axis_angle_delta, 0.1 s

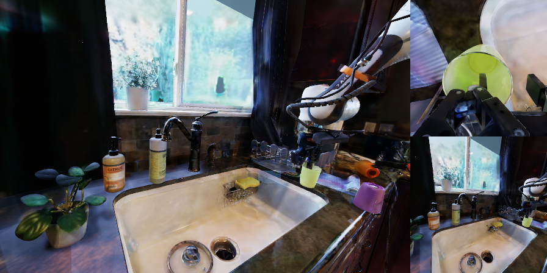R 437 -128 74, -1 -11 -99, 25 96 -11, 52. Camera 122 604 324, 81 -54 -20, -54 -84 7

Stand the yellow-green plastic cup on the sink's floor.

position: -0.3 0.5 -0.2; rotation: 0.97 -0.24 0.00 1.5; gripper: 1.1
